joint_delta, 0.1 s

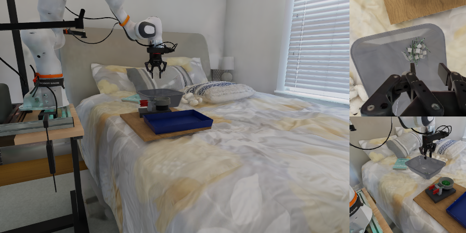R joints -23 20 32 -119 -18 135 -61, 580 84 220, 1 -3 -100, -99 16 -1, 46. Camera 164 -1309 344, 35 90 -25, 93 -36 0

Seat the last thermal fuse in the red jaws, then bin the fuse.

R482480514475530504471499
